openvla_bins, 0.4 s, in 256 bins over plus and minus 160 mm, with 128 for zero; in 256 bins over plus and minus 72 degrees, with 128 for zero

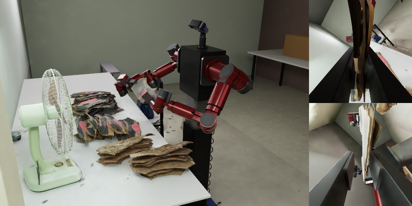R -135 -144 2054, 57 4 -82, 63 62 47, 24. L -43 -33 1775, -22 -24 94, 64 70 33, 10. Camera 924, 0 -94 -34

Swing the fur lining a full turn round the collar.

131 122 131 136 136 134 76 128 128 128 128 128 128 0
